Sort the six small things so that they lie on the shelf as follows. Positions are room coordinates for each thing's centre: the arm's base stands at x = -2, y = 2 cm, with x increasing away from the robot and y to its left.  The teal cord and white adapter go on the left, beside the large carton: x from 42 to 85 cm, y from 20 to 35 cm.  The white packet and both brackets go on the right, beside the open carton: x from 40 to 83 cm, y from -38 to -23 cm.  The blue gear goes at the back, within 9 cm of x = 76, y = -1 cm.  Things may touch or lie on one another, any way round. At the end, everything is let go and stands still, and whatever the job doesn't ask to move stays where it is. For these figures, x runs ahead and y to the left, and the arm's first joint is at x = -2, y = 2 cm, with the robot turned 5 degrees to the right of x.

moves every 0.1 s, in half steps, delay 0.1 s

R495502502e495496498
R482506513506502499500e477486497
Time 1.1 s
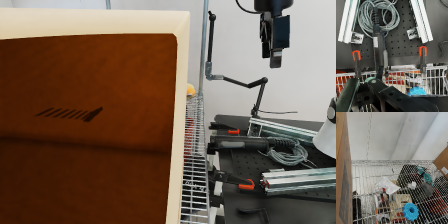C527 R563536377517598497481500402089e670443374

R459514525513502501500e451474494
R431526542521504502500e417458491
R405538552527504501500e380444491
R383552557529502500500e341438493
R363568555528498498500e308438497
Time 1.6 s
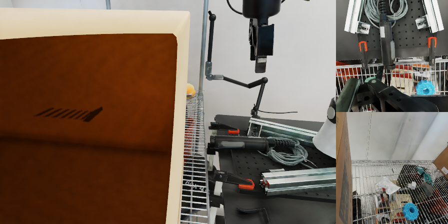C527 R555540382514599505480508402089e661439373

R350590546526496499500e281448507
R339612533520492500500e261462520
R337634512512488501500e250484534
R340652491503486503500e249508547
R347664468495486504500e257532559
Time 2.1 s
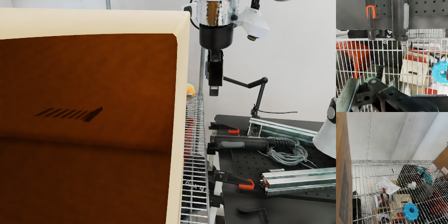C527 R531557389510597520486522403089e628432375

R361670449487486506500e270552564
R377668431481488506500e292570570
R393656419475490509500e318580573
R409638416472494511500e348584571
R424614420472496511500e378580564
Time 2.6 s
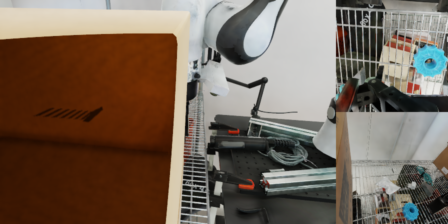C527 R511587379504599513495513401089e592439385

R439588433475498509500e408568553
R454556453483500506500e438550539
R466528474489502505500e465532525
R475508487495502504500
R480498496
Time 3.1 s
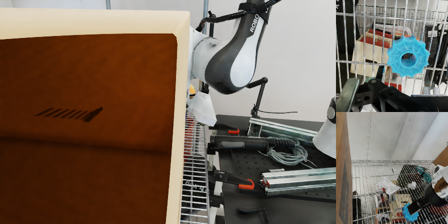C527 R504601368502600501497501400089e577450392

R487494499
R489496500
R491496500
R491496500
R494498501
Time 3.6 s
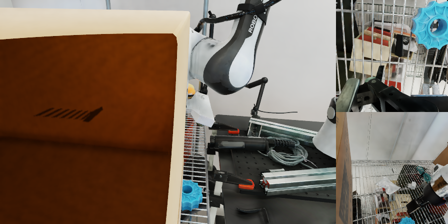C527 R502601368501600501497501400089e576450392

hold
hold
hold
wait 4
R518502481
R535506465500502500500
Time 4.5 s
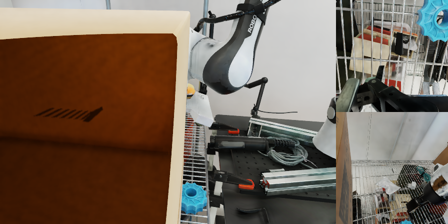C527 R502601368500600500496500400089e576450393

R553510447
R569510438500504500500
R573514438
R575516442503504501500
R556534464504504500500
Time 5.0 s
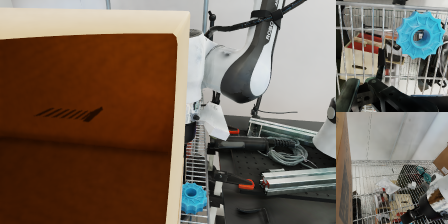C527 R510604357500600498495498400089e575451390

R538550483504506500500
R522542499504504500500
R511552504
R503552507
R499546507
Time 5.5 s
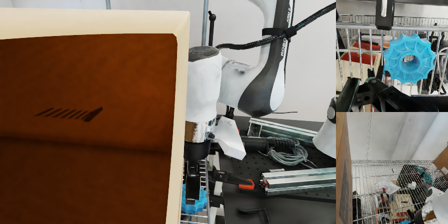C527 R516612353501600499493499400089e572453385

R495542504
R495538504
R495532504
R495522504
R495520504
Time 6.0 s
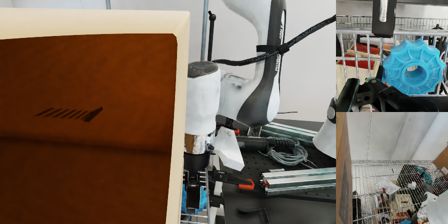C527 R517619353501600499492499400089e567458384

R495518504
R496514506
R496510506
R499504507
R499502507
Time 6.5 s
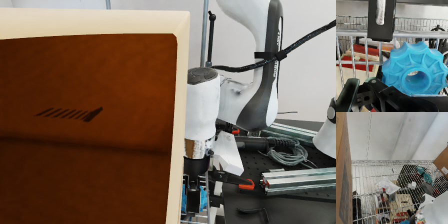C527 R517622353501600498492499400089e565460383

R501500508
R501496508503500503460
R503492507503500503460
R504492509503500503460
R504492509503500501460
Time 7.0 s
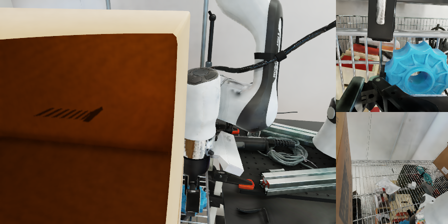C527 R517622353501600498492498400081e565460383

R506492508504500500460
R506492508504500500460
R506492508
R506492508
R506492508
R506492508
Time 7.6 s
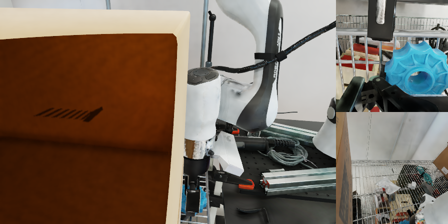C527 R517622353500600499492499400081e565460382

R505492506
R502492505
R501494502
R498496501
hold
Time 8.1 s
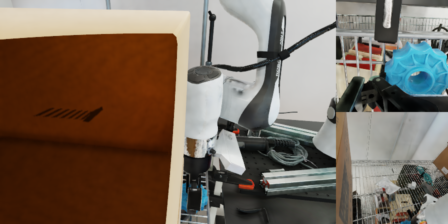C527 R518621354500600500492500400081e566459381

hold
hold
hold
R500480500
R500458500
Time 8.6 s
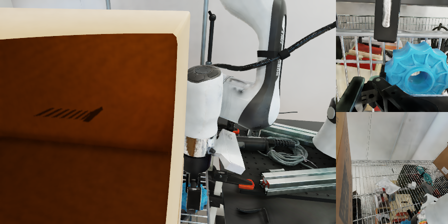C527 R517620354500600500491500400081e567458382

R490420507
R481390515
R462392533
R451406546
R439440554
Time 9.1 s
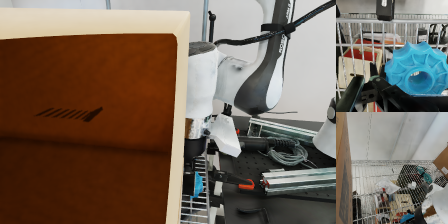C527 R513607354500600500490500400081e574451385

R429466552
R417488549
R409498546
R403508542
R400514541495496498490
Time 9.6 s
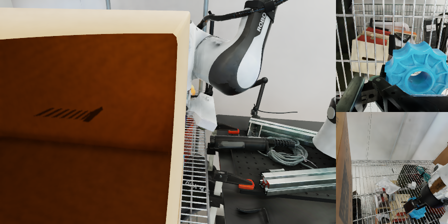C527 R501599364499600503491502400081e577449389

R397518540495496498490
R396520542494498496490
R396520542494498496490
R395518545495498498490
R393518546495498498490
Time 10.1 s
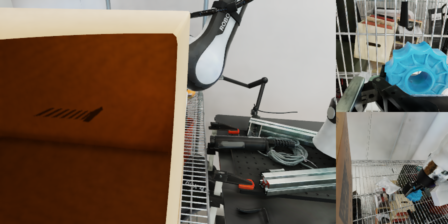C527 R485599372499600502491502400081e571455393

R394520548
R395520550
R394522552
R395522554
R394522557
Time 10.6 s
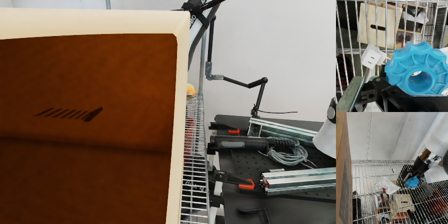C527 R469598380499600502492502400081e565463397

R395524558
R395526558
R396534560
R397542559
R401562553
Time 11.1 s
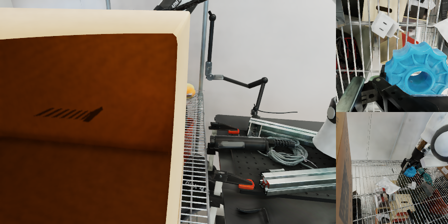C527 R454598388499600501492501400081e558474400

R407576546
R424576536
R443582530
R460580527
R469574529
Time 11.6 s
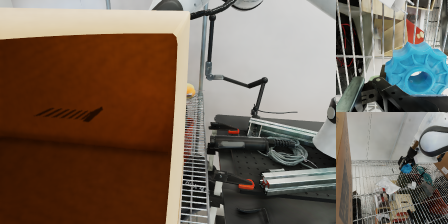C527 R442607392499600500492500400081e552490399

R478558530
R485550529
R488546527
R491544528
R493544527
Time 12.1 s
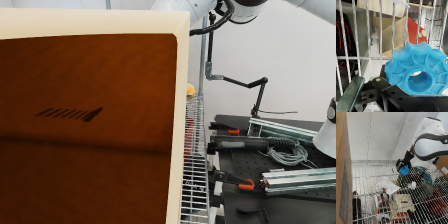C527 R440614392500600499492499400081e549497398

R493538527
R497538528
R499536527
R503538527
R502534528
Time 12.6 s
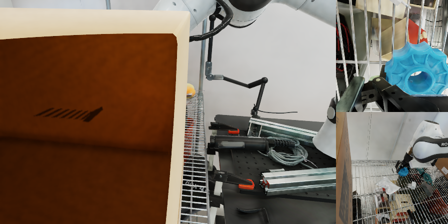C527 R440617392500600499492499400081e549499398

R499530527
R496526526
R496524526
R496524526
R496524526
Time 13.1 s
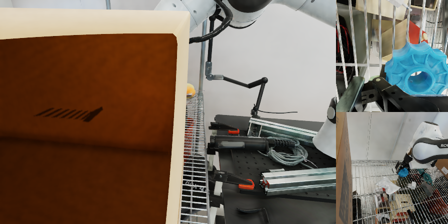C527 R441618392501600499492499400081e549500398

R495522522
R492516517
R491510509
R492502506
R495498502
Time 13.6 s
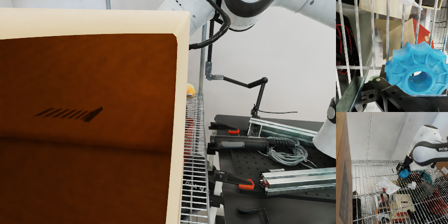C527 R441621395500600500492500400081e549502399

R496496502
hold
hold
R503500497
R503500497
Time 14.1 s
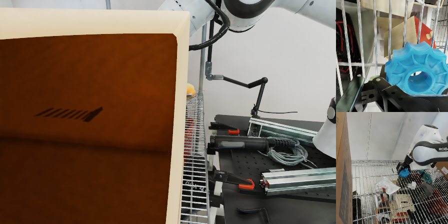C527 R440621396500600500492500400081e549503399

R503500497
R503500497
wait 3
R503500503
hold
R504500500499500498514
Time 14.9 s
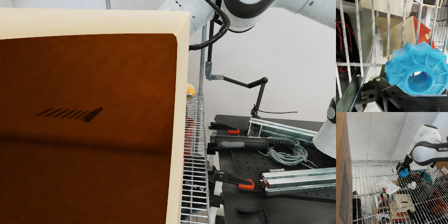C527 R440621396500600500492500400081e549503399

R504500498499500498508
R504500498500500500508
hold
hold
hold
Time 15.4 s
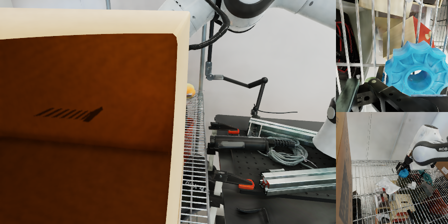C527 R440621396500600500492500400089e549502399

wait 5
R503472501
R506448499
R513416499502498499500
R520394500502496499500
R527402501501480497484
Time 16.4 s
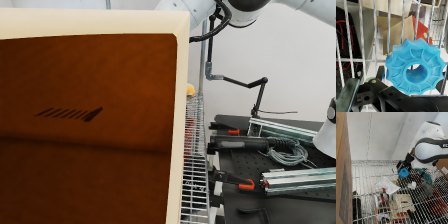C527 R440615395499600500493500400089e550498400

R532418503502466495484
R548442505502454495487
R559460504502450495500
R568474504502448495500
R570478504500446496500
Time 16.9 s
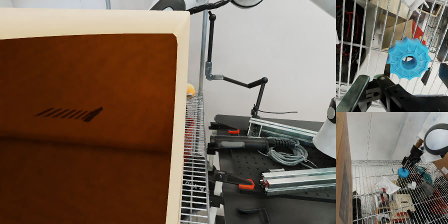C527 R444602396499600500514500401073e554486403

R569482502499446498500
R567484503500446500500
R567486503501446502500
R565488503499446503500
R547490503499462503500
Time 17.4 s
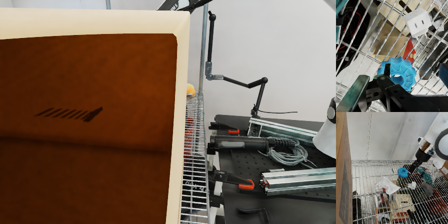C527 R456601396501600500546500411073e559477408

R543490503499466503500
R537490503501466502500
R534490502501466502500
R523490503499476503500
R517490503499480503500
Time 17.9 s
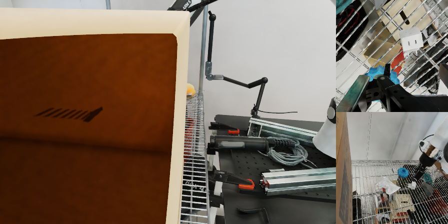C527 R464601396501600500564499423073e564472411

R515490504499480503500
R513490505500480504500
R513490505500480504500
R513490505500480504500
R513490505499482503500
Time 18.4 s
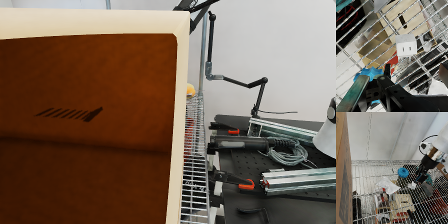C527 R468600396501600500572499431073e566470413

R507490506499488503500
R500490504500492504500
R494490505500496504500
R492490506
R492490506
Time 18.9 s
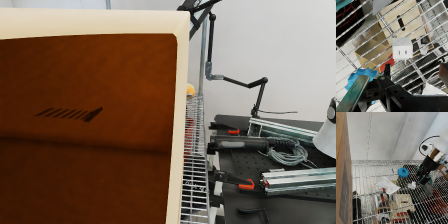C527 R470600396501600500576499435073e567469414

R490490507
R492492506
R495494502
hold
hold
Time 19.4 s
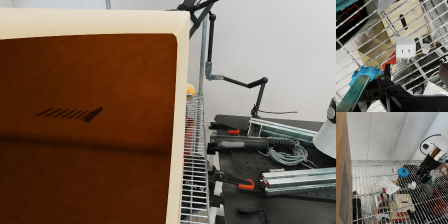C527 R469599396500600500577500436073e567469414

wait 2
R497526508
R492548517499498498500
R489574518
R484592514
R478580505
R477576502
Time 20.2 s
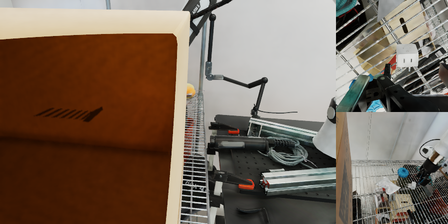C527 R470606399501600499577499436073e566472415

R476568500
R477556502
R478554501
R479550503
R479548503
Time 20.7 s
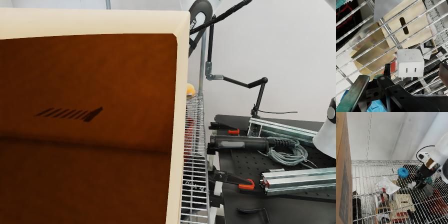C527 R470614398501600498577498437073e563477416

R482544504
R482542504
R482536504
R484530503
R486524502
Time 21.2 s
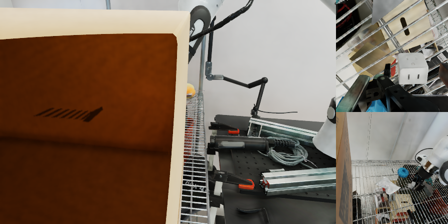C527 R470618399501600498577498437073e562480416

R487522501
R490520502
R490516502505500502460
R492512501505500502460
R492512501504500500460
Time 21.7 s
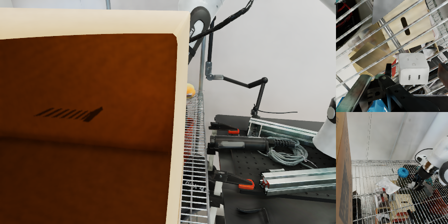C527 R470619399500600498578498437065e562480416

R494514501504502500460
R494514501504502500460
R494514501504502500460
R496514502504502500461
R496514502504502500461
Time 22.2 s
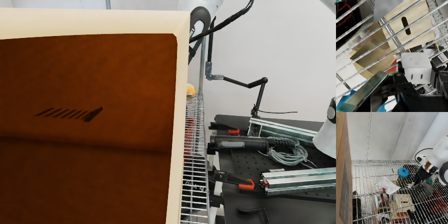C527 R469619399500600498578499437038e561480416

R496514502502502499461
R496514502
R499514503
R499514503
R499514503
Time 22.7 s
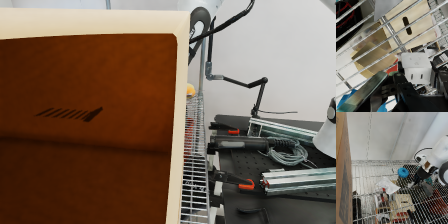C527 R469619398500600500578500437038e561480415

R499514503
R499514503
R499514503
R499514503
R499492503
R499468503
R501428497
R505386491
R519372469497506497490
R539372450492510493490
R559404432490512492490
R568434421489512490490
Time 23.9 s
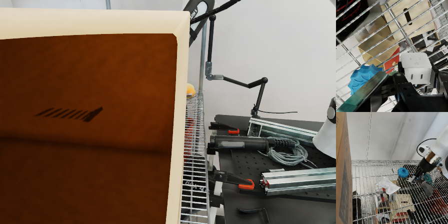C527 R466604394497600498576502435038e565473413

R573460414489512490490
R571474413490512492490
R565478411489512494490
R559478412489512496490
R556478409488512497490
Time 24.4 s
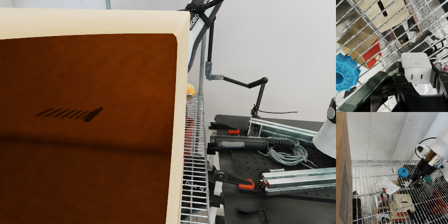C527 R475600378500600493572495430038e568466410

R553478408490514498490
R551478409490514498490
R551476409490514498490
R551476409490512498490
R550478412491512500490
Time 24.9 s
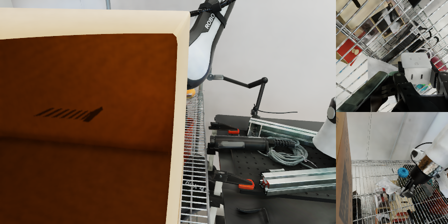C527 R482600360500599487566490426038e568463406

R549486414491512500490
R547496415491512500490
R536516424491512500490
R526534436491512500490
R513530461493510499490
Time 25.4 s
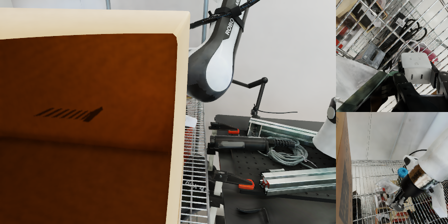C527 R489602344499598481561486422038e567463402

R505542478496506500490
R500544489
R498546495
R495532494
R492526493
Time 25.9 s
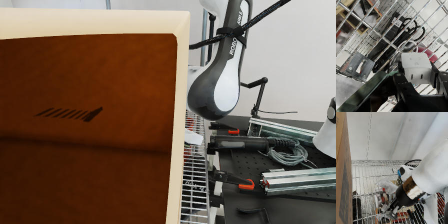C527 R492610340498598480559485420038e563466399

R489522494
R489520496
R489520496
R491514495
R494512496
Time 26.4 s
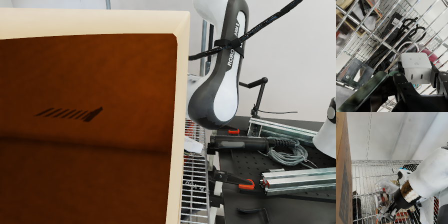C527 R492615340498598480559484420038e560470398

R498510496
R502512499
R499508498
R499504498
R498500496
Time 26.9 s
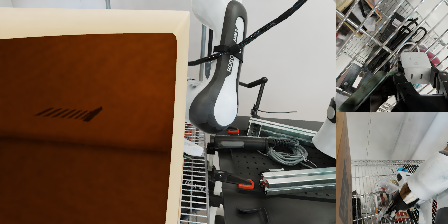C527 R492618340498598480559484420038e559471398

R496498495
R496498495
R496498495
R497498497
R497498497
R498498496
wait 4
R499498498499500498524
R499498498499500498524
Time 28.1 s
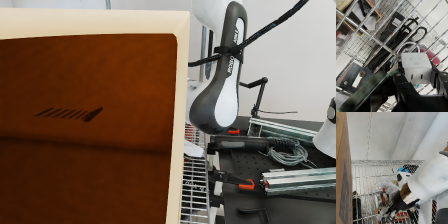C527 R492618340498598479559485420038e559471398

R500500500499500498524
R503500503499500498517
R504500505501500497509
R504500505
R504500505
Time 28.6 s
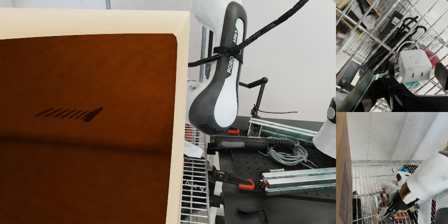C527 R491617339498598479559484421062e559472398

R504500505
R503500503
hold
hold
hold
R503472501
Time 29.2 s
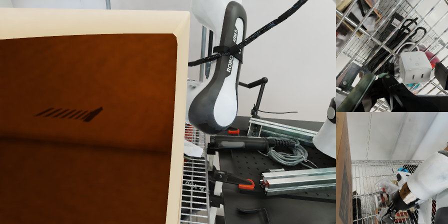C527 R492618340499598479559484420062e559471398

R506448504
R505410511
R504380523504502500500
R487386539509504500527
R473406552515504500527
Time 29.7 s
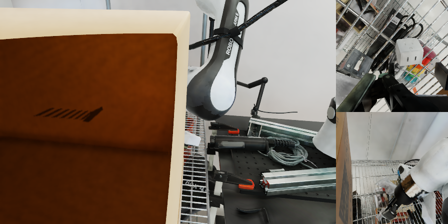C527 R489607339498598478557483420063e563467401

R479440545513502501524
R469466547513502499515
R459480551511504500506
R443488559513506499500
R432492564513506499500
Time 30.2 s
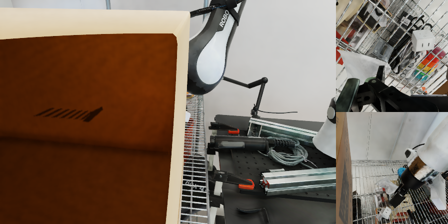C527 R483597348498599485554489417089e567461401

R420498551513506499500
R411504536513506499500
R410508514512504497500
R414512499512504497500
R423512491510504498500
